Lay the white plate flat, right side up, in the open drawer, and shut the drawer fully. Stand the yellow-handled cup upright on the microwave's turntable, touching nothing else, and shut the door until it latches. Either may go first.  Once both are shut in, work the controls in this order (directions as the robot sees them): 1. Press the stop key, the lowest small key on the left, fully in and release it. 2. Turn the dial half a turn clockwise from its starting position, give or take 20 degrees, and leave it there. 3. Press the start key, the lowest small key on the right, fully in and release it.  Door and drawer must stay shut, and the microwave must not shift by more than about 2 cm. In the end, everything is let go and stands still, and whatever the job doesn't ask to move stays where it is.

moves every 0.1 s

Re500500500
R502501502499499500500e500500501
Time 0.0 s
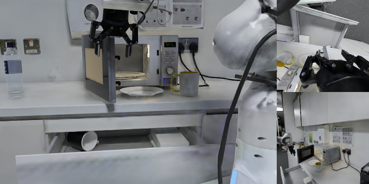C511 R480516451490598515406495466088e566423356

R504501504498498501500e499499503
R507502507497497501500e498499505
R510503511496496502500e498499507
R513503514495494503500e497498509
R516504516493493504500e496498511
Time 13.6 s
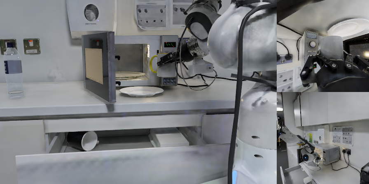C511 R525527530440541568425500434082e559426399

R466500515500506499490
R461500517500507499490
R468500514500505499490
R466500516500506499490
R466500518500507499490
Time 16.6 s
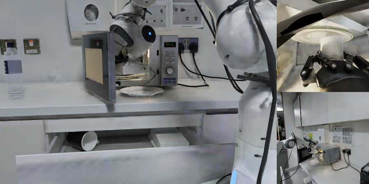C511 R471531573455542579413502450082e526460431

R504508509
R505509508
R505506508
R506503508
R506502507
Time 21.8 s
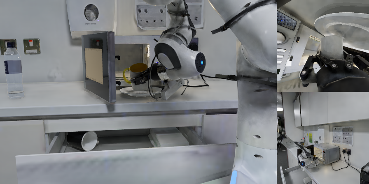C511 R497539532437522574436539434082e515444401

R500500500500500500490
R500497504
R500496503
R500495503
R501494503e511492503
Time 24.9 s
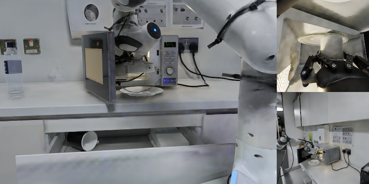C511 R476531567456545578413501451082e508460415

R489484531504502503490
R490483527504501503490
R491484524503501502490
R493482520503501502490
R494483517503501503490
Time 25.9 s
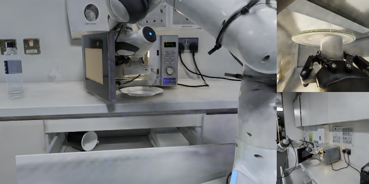C511 R473533574457544579413501451082e507469421

R498491508503501502490
R499490508503501502490
R499490507502501502490e504500505
R499490507502501502490
R499490507
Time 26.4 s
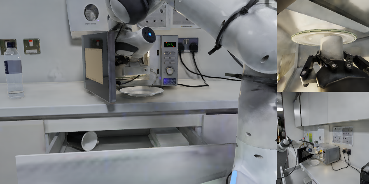C511 R473533575457543579412501452082e507470421

R499491505
R499491503
R499491502
R499492500
R499493500
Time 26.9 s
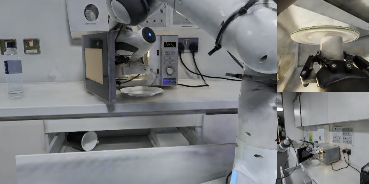C511 R472532577457542580412501452082e508470422

R500495499
R500497498
R501497498
R501498498
R501498498
R501498498
R501498498
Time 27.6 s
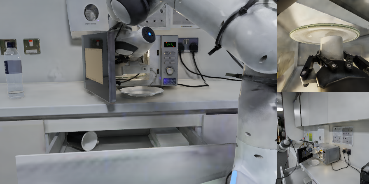C511 R472531577457541580412501452082e508470422

R501499498
R501500498
R501502498
R501502498
R500502498
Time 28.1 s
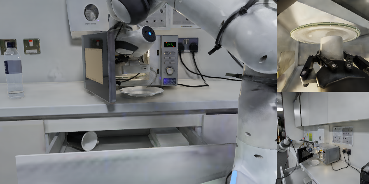C511 R473531577457541580412501453082e508470422

R500501498
R499501498
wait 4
R499502500
R499505500
R499507500
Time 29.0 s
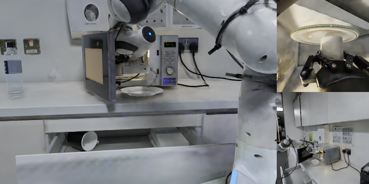C511 R472532576457542580412500452082e508469422

R500508500
R500507501
R500505501
R499503502
R499503502
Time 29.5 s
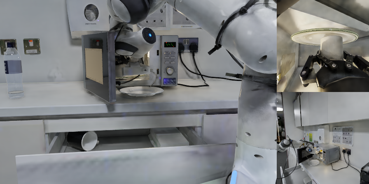C511 R473533576457542580412500453082e508469422

R498503502
R498502502
R498502502
R498503502
R499503502
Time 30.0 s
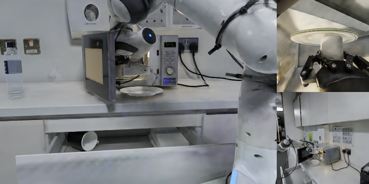C511 R473533576457542580412500452082e508469422

R499502502
R500502502
R500501502
R500501502
R500501502
R500501502
R500501502
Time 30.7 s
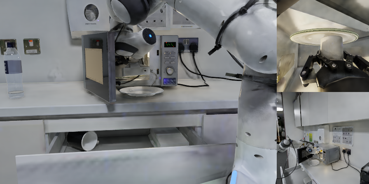C511 R472533576456542580412500452082e508470422

hold
hold
hold
hold
hold
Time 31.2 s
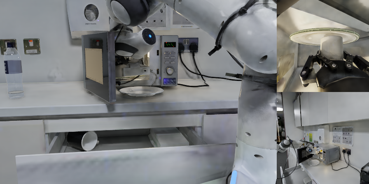C511 R472533576456541580412501452082e507470422

R500501500500500500514
R500501500500500500506
R500501500500500500506
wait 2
R500502499
hold
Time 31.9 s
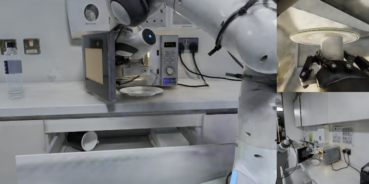C511 R472533577457541580412501452088e507470422

hold
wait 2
R507494487
R513487475
R514486472
R517482462
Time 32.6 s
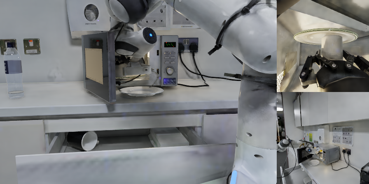C511 R475531574458541581411502454088e507468419

R520479455
R519482457
R520482453499497501500
R520482449498497501500
R522481446498497501500
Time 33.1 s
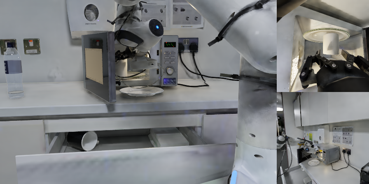C511 R482524564459541582411502455088e509456411

R515486454498497501500
R517489452497495500460
R521491451496494498460
R526491447494494496460
R520493454495494496460
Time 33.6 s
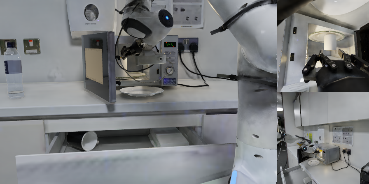C511 R490520552459544580411503454060e516444403

R521495452493493494467
R524498450491492492477
R529499448490491490488
R520498456491493494500
R520499455490492493500
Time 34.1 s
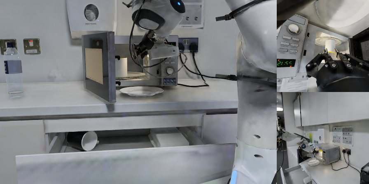C511 R499519542461554574414508449033e528434398

R522502452489491491500
R520503453489491491500
R517503453490491490500
R510501458492491492500
R508501462493492493500
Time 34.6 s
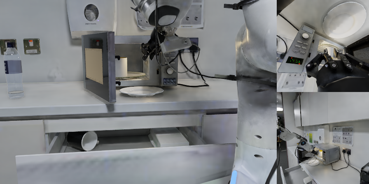C511 R510520531467570563420515441033e544427394

R505501463494492493500
R504502466495492493500
R501502465496492493500
R500502464497491491500
R499498468498492492500
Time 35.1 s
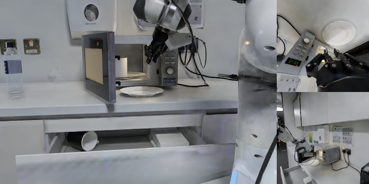C511 R513523524473578556427521435033e557424392

R496498467499491489500
R494499466499489485500
R492502464499488481500
R492503463499487479500
R492504464500487478500
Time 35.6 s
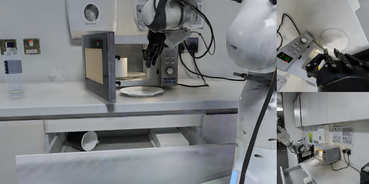C511 R512527514486585551443535426033e561423388

R493504465501486478500
R493506466503484479500
R494507466505483479500
R495509467507481481500
R496510467508480483500
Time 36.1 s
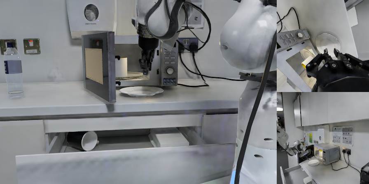C511 R508533504498584553470551419033e561422386

R499505475506485489500
R498504477506486492500
R496502479507485493500
R495503479507484494500
R495500482505488496500
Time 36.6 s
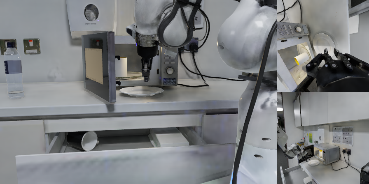C511 R508537499499581559490558419033e561422385

R495499483505490497500
R495498485505490497500
R495499485505490498500
R495499485504490498500
R495500485504490497500
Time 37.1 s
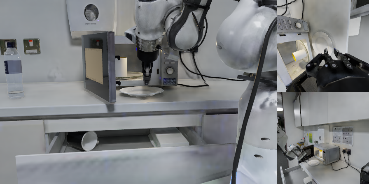C511 R508539496497578562500562422033e561422385

R495500485504490497500
R495499487503492498500
R496497489502494500500
R496496491501496500500
R497495492501496500500
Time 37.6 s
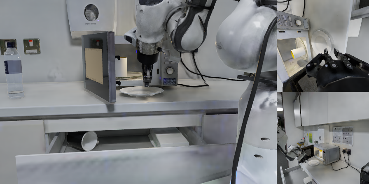C511 R507541494496577563506563423033e561422385

R497495492501496500500
R497495492501496500500
R498495493501497500500
R500495495
R500495496
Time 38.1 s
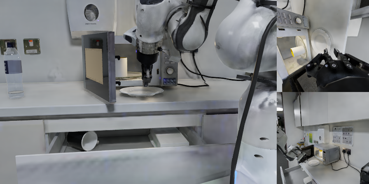C511 R506540493494577564508564423033e561422384

R501497498
hold
hold
hold
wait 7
R499514509
